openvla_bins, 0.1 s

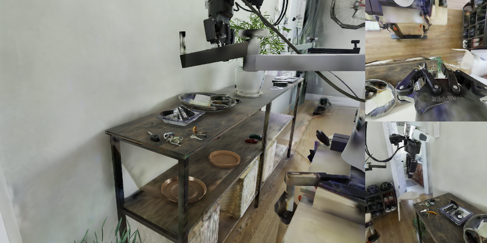R 113 -191 721, 1 100 2, -65 3 -76, 48. Camera 322, 0 -95 -32

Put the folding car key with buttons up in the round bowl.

124 132 136 132 131 130 139
